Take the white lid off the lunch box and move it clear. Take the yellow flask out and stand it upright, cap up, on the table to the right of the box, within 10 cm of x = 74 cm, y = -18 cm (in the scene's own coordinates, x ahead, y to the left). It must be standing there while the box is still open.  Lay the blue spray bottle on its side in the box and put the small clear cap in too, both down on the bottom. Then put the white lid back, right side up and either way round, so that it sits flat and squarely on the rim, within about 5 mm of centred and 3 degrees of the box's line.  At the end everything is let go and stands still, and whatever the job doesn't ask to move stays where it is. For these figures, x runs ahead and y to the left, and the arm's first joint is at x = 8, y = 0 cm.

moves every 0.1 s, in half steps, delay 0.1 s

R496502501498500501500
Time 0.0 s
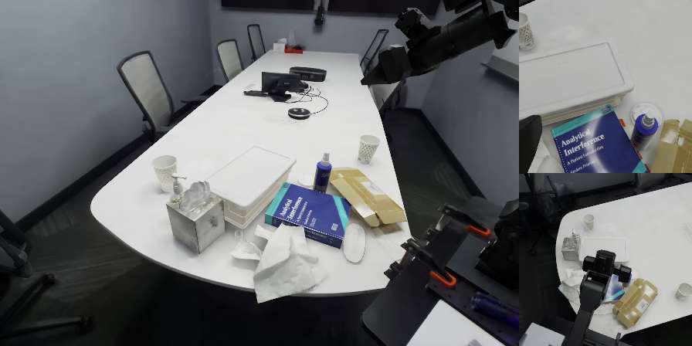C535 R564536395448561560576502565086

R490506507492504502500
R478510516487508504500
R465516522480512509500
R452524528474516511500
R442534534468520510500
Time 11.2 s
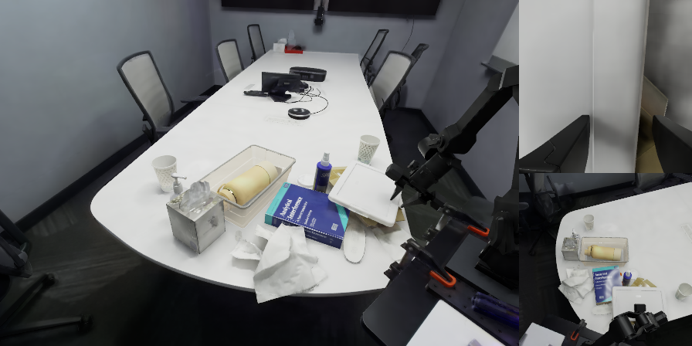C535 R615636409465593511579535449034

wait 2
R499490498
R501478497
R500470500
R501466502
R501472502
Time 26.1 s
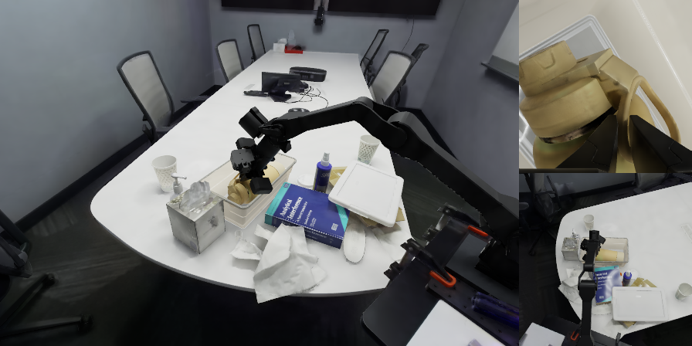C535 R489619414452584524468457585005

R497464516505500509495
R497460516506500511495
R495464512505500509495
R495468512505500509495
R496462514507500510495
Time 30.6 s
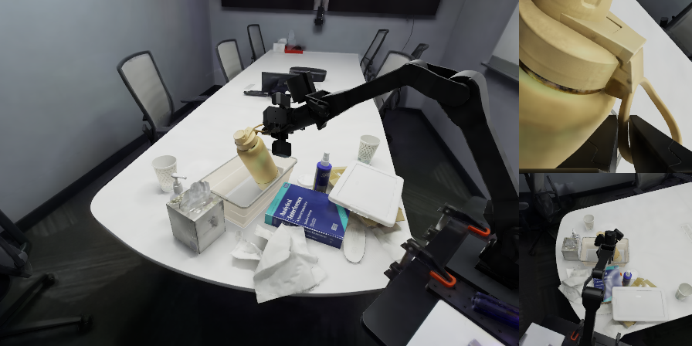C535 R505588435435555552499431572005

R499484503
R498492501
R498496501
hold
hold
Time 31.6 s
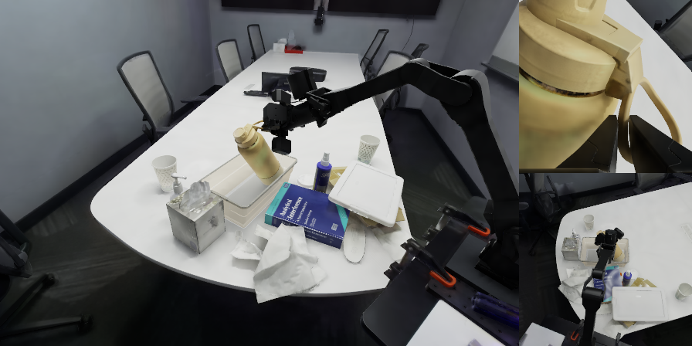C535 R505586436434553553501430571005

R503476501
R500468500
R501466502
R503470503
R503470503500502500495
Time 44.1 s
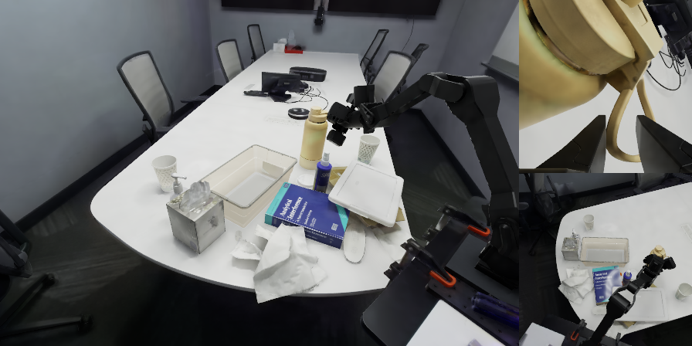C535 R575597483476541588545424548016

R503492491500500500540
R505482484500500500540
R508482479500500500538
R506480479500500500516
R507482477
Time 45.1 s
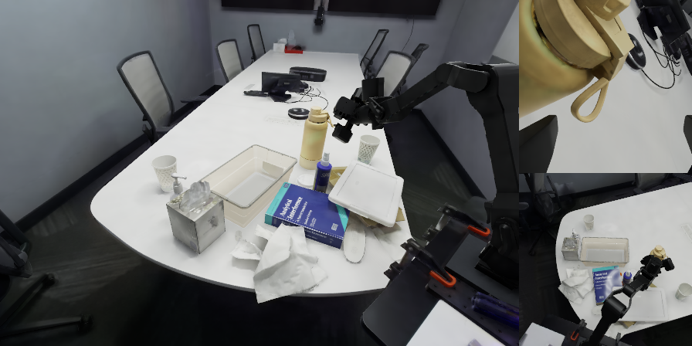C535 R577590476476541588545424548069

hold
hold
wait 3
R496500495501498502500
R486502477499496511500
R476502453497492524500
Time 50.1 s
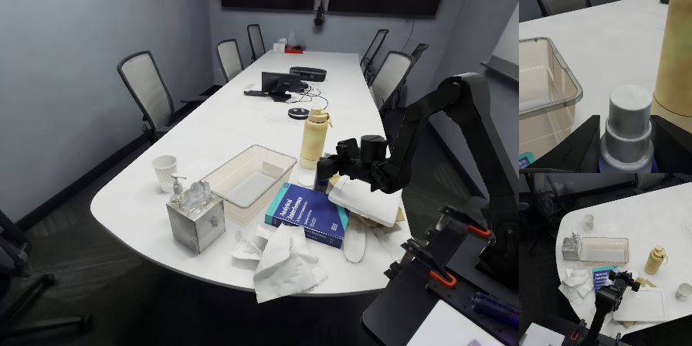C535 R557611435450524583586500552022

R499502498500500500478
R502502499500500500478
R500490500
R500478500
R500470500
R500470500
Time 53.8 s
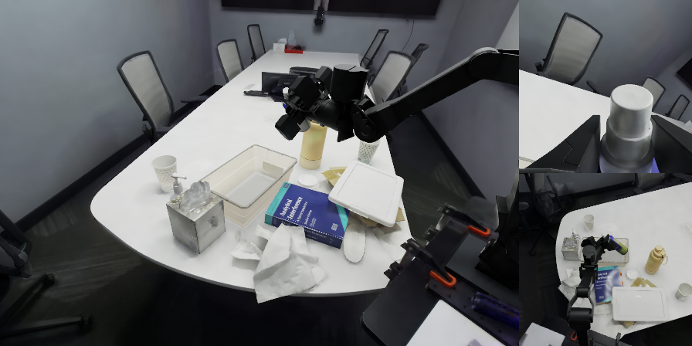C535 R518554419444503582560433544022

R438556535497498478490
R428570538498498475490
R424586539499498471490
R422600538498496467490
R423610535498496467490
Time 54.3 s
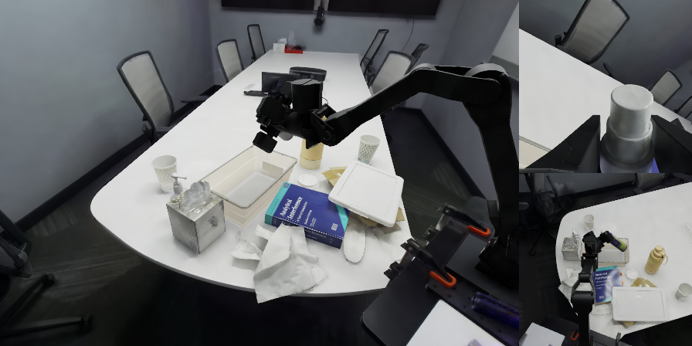C535 R501572427444517581544423546022

R431620533498496467490
R437626525497494465490
R447628519498494467490
R456624514498494469490
R467616509497494472490
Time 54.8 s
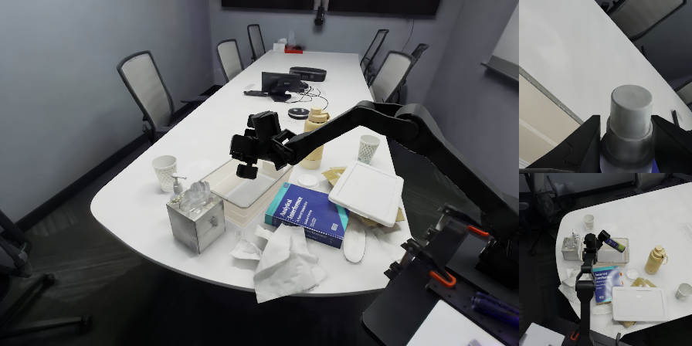C535 R486603434447534577518415550022

R476602504498496475490
R484584501498496482490
R490564501499496485490
R496538499499498490490
R498516501
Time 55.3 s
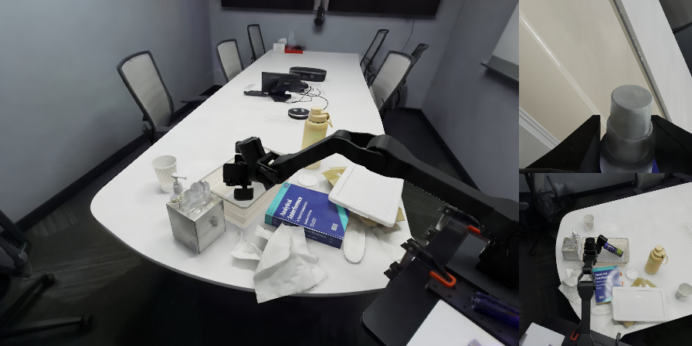C535 R482625434451545574501415552022

hold
hold
hold
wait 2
R500510500
R500518500
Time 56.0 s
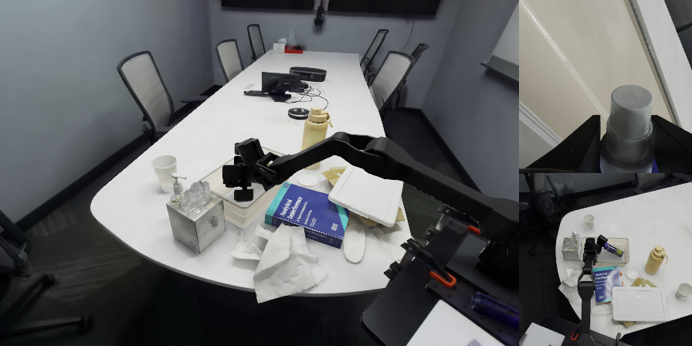C535 R482626434451546574500415552022

R500524500
R500518500
R500514500
R500514500
R500510500
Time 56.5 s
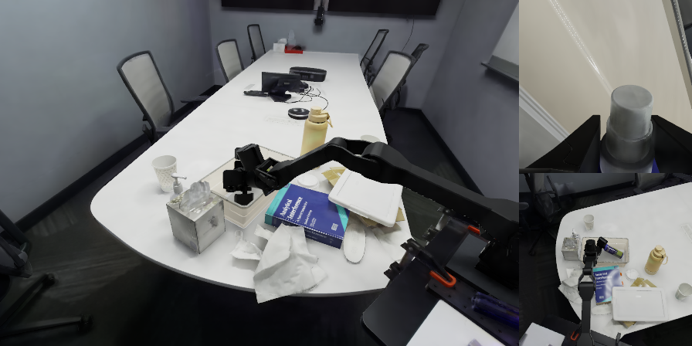C535 R482630434451546574500415552022

R500502500501500502528
R500500500501500502528
R500502500500500500526
R500500500499500498505
hold
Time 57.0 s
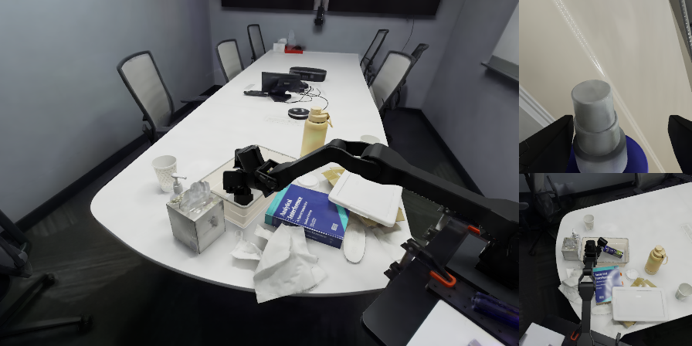C535 R482631434451545575500414552051

hold
hold
hold
R501488497
R503478495
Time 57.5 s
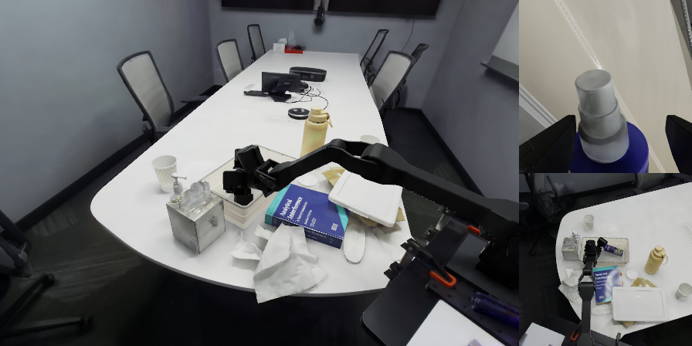C535 R482631434451545575500414552049

R503470497
R503470497
R503474497
R503488497
hold
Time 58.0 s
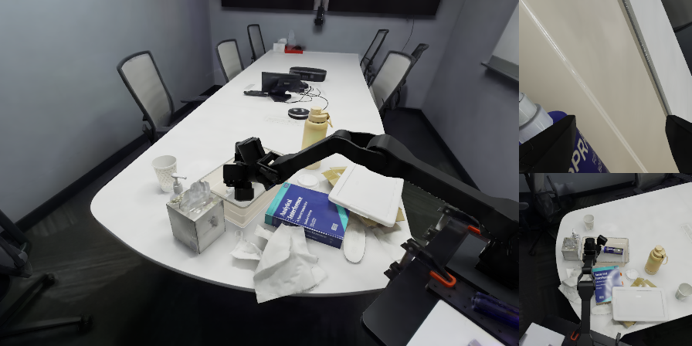C535 R482624434451545575500414551049

hold
hold
hold
R499498498497500503500
R496482489489502510500
R492464475477504520500
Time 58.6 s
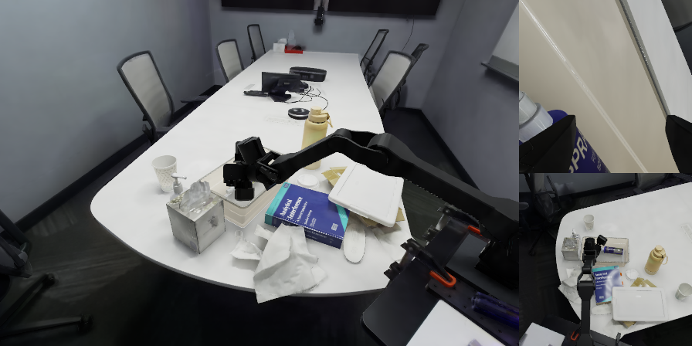C535 R482623433451546574501415553049

R493448465466506526500
R494442456459508530500
R499440450455510529500
R504440448456512527500
R509448451459512524500
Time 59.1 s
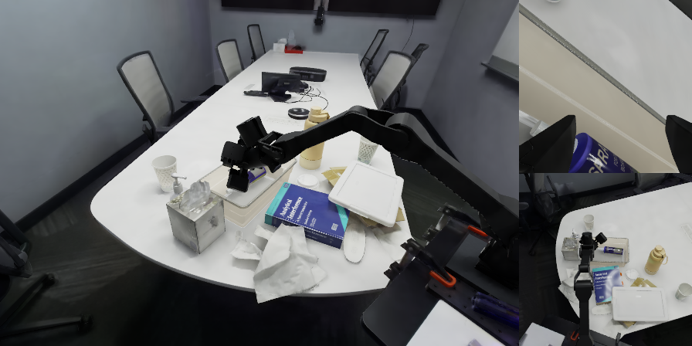C535 R481610423445555563524438575049

R508460460468510519500
R507476475478508511500
R503492489490504503500
hold
hold
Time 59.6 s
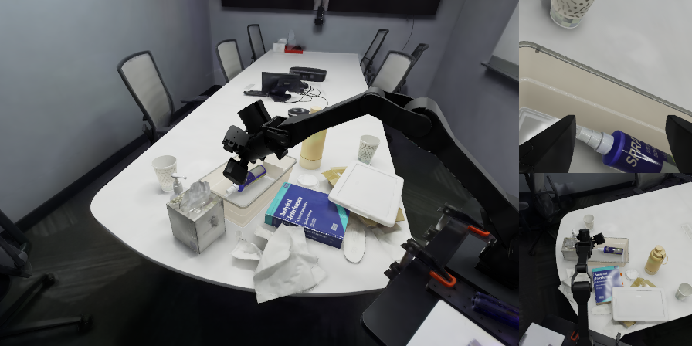C535 R482602416443561556535457583049

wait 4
R499508485496500499500
R502522449484500497500
R507542399471502488500
R518554362461506483500
R533558342460510479500
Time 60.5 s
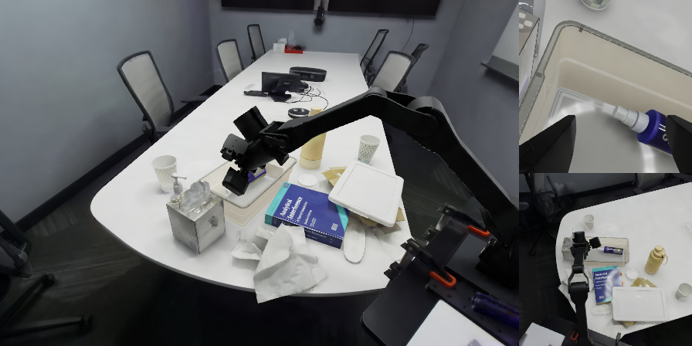C535 R484608403448570548534466588049

R550554343461512477500
R558544361467512475500
R555532390476512478500
R537518433485508486500
R517506474494504494500
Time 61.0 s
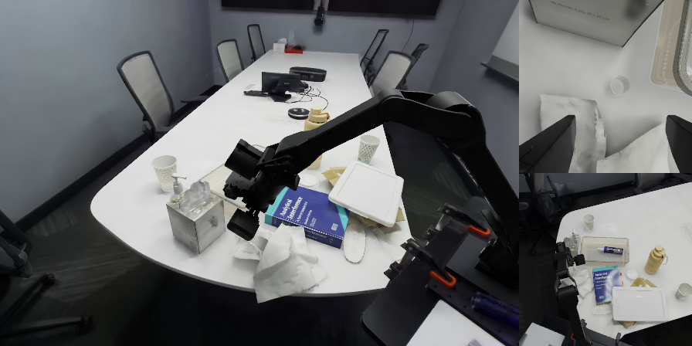C535 R495618369467589530539484591049

R503500495
hold
hold
hold
R497504503501504502500
R490516509501514504500
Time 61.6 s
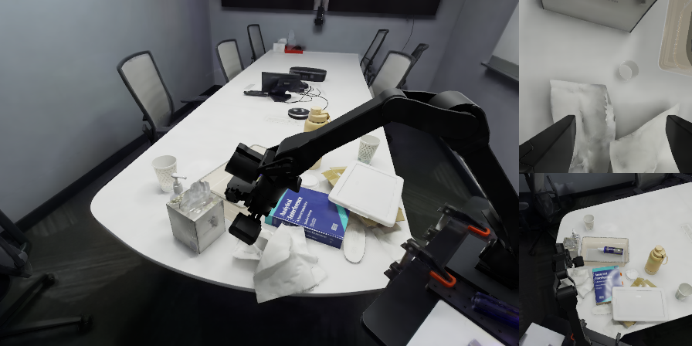C535 R496619368469590529540485590049

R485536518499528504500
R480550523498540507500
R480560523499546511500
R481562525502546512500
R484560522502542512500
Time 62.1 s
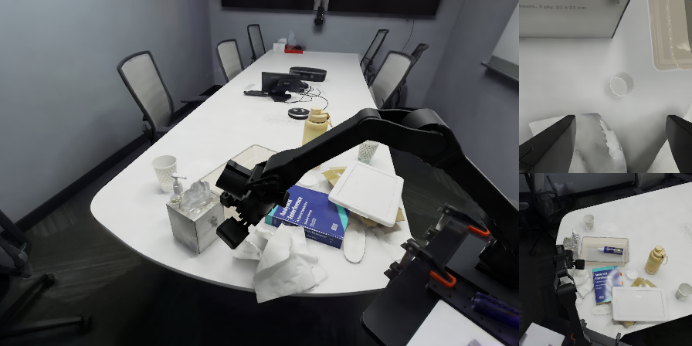C535 R492629372473588538565487575049

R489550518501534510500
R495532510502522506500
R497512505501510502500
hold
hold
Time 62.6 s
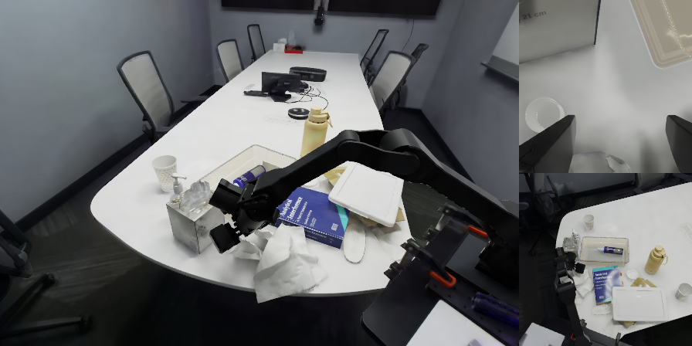C535 R490638375477586545580490560049

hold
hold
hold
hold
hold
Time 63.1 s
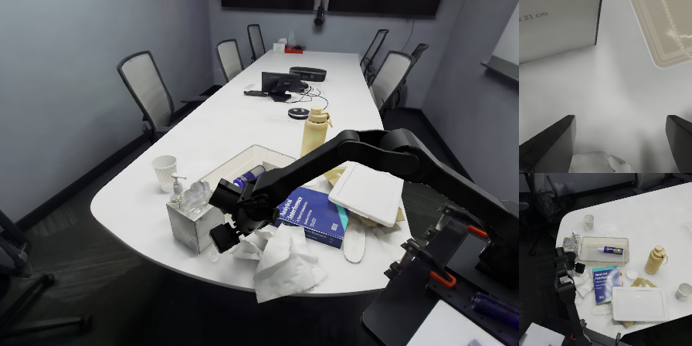C535 R490638375477586545580490560049

R477498476497490503500
R441494429492470509500
R431488415491464511500
R461492450494478506500
R493498490
R502500506
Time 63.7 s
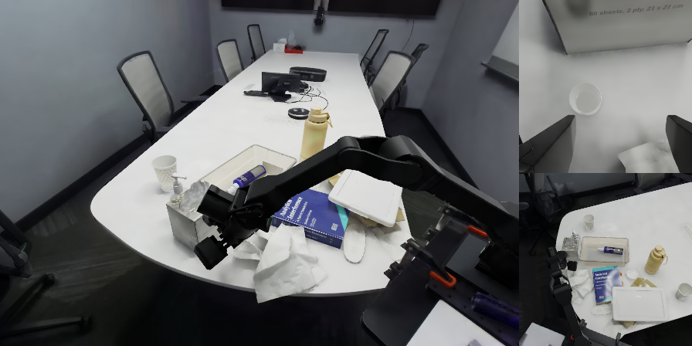C535 R480637363465587535568497573049

hold
hold
hold
hold
R493504490501496502500
R478508471497488503500
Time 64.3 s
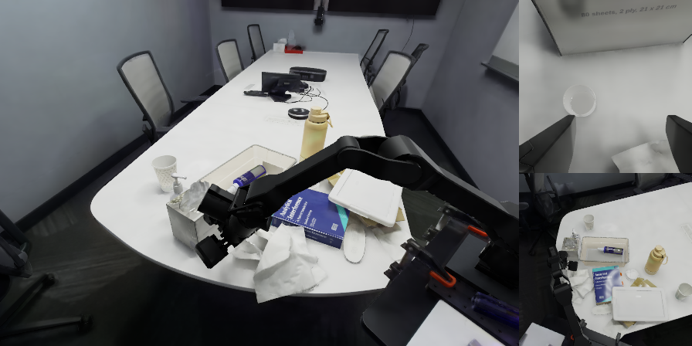C535 R480637363465587535568497573049

R474508466495486504500
R483502480497490503500
R494500496
hold
hold
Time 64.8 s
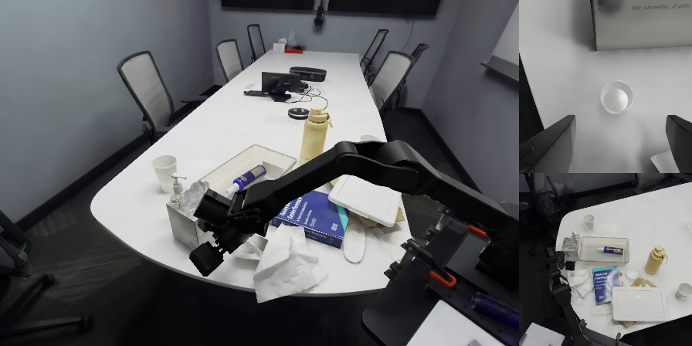C535 R477638359461587531563501578049

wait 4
R494510502500500500482
R490520507500500500482
R488524508500500500494
R490522509500500500508
R489522506
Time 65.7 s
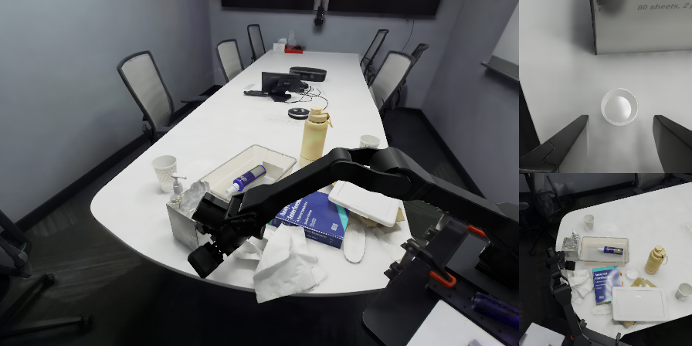C535 R475642360461587531563500578032

R490520507
R489520506
R493510504
R497508503
R497508503
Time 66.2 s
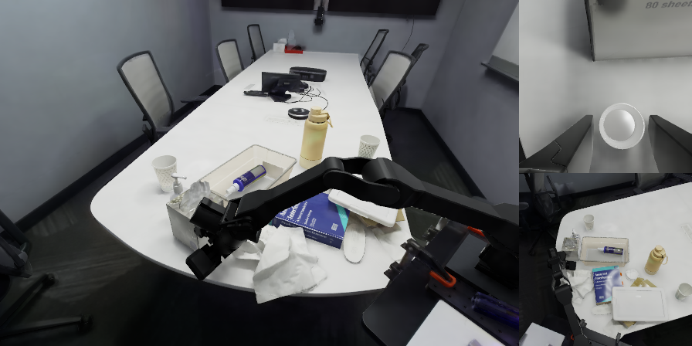C535 R473646362461587531563500578030

R496506501
hold
R499500498500500500481
R499500498500500500481
R500500500500500500491
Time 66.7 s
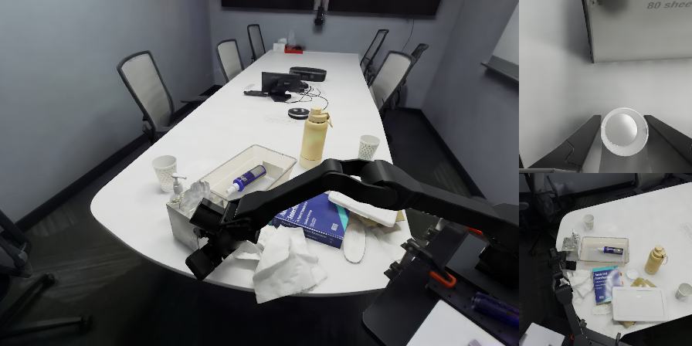C535 R473647362461587531563500578020

R500500500500500500494
R500500500500500500494
R500500500500500500493
R505490496
R510480493
R511474490500500500504
R510470491
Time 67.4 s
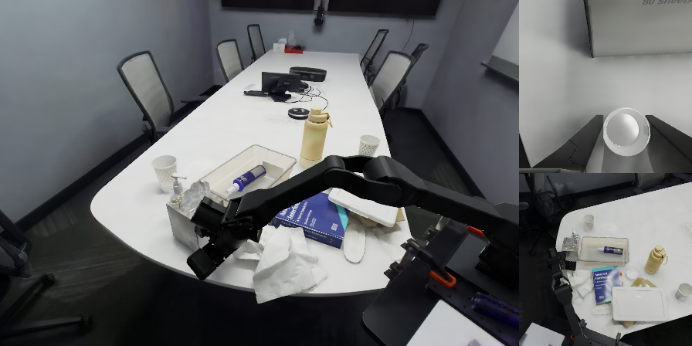C535 R474645361461587531563500578019

R511472490500500500490
R511474490
R508482493500500500504
R503490497
hold
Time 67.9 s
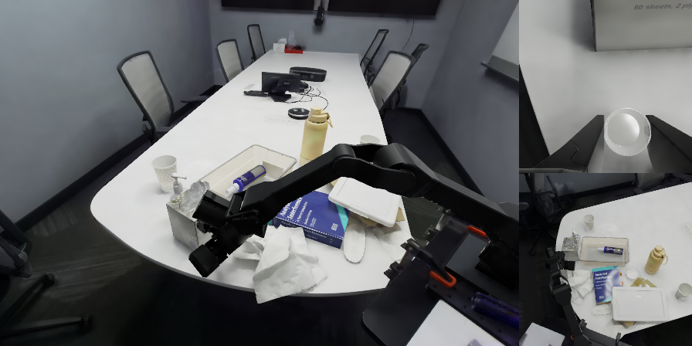C535 R477639359461587531562500578018

hold
hold
R502480518
R513428572494498502500
R534364630490496503500
R564322664489494506500
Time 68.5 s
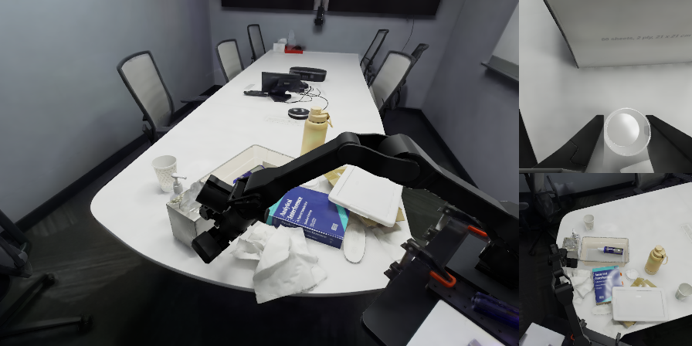C535 R478630368461587529562502578018

R588312656492492507500
R595338625494492508500
R568396575496494506500
R529458526
R504492501
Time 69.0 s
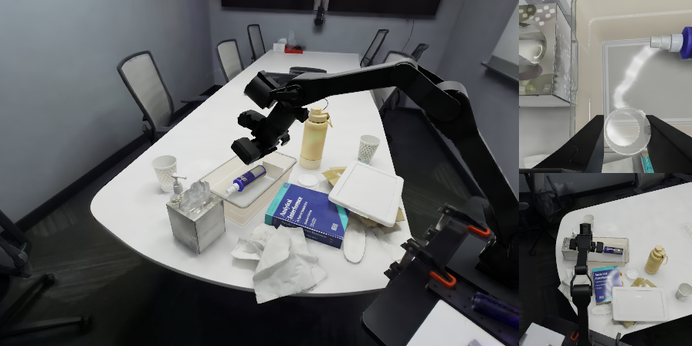C535 R496593399455586522558510581018

hold
hold
hold
hold
R494510508504500499500
R480538528509496501500
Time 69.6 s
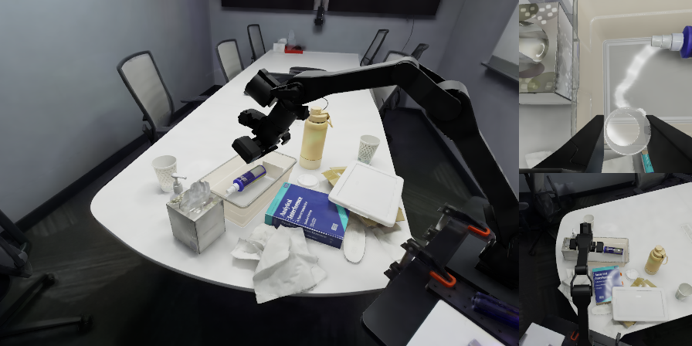C535 R496593398455587521558511581018

R465574555517492501500
R458608577523490499500
R459628587527488498500
R468634584528488497500
R482628573527490498500
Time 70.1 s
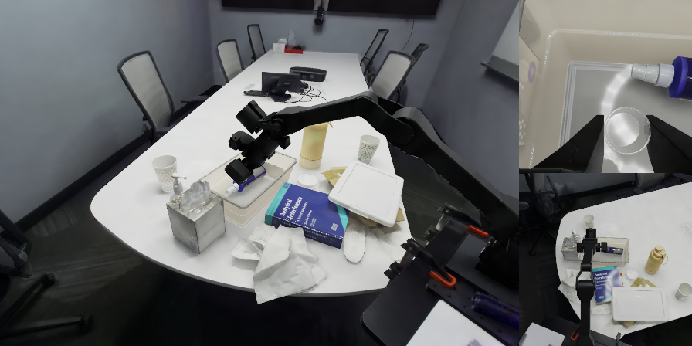C535 R488617414453583531551497586018

R490604554522492497500
R495564531514494498500
R498524513
R499500504
hold
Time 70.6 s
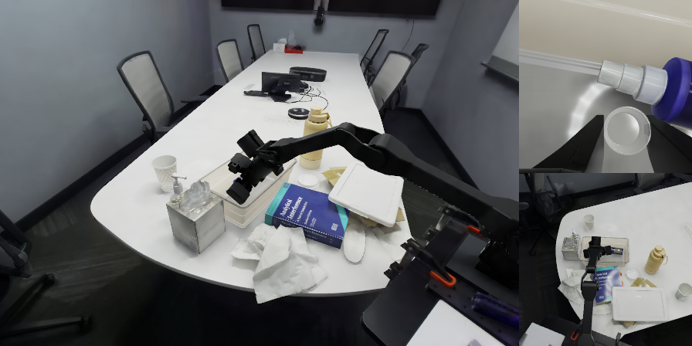C535 R486636423452579539545485588018

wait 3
R500512500
R498522501
R498526501
R500524500
R500512500
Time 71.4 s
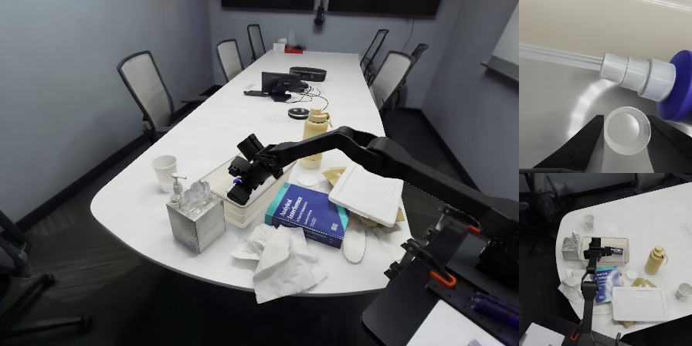C535 R486639423452579539545484588018

R500512500
R498514501
R497514499
R500506500500500500517
R500500500500500500517
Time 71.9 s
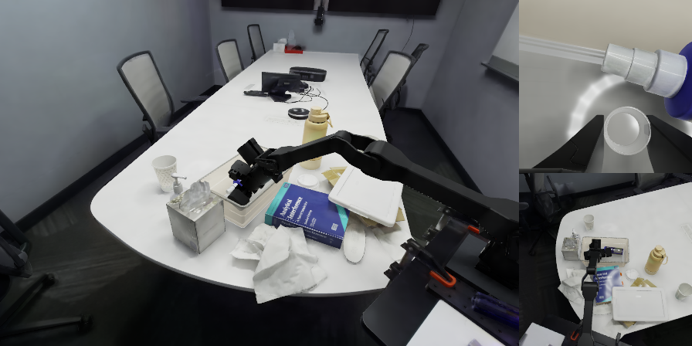C535 R486642424452579539546484588021

R500500500500500500511
hold
hold
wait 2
R502488499
R503476497
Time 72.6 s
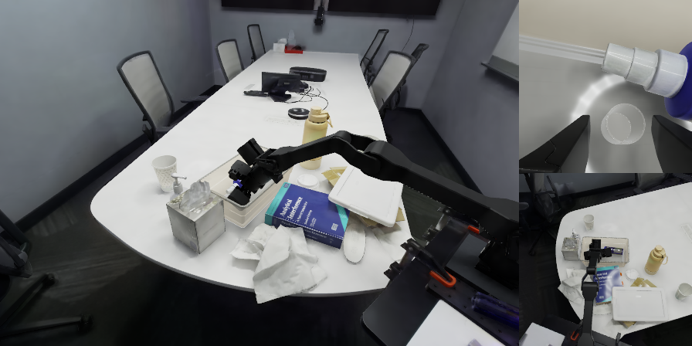C535 R486642423452579539545484588033

R503470497
R503470497
R503470497
R501482497
R500494500
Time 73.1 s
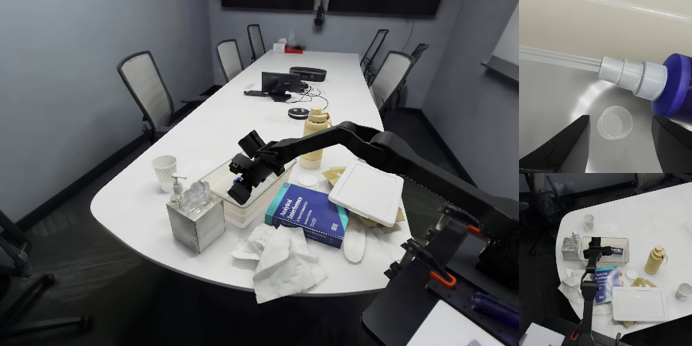C535 R487635423452579539546484588033

hold
hold
R508494506496504501500
R532480521490510503500
R567458537480516504500
R603438551473524507500
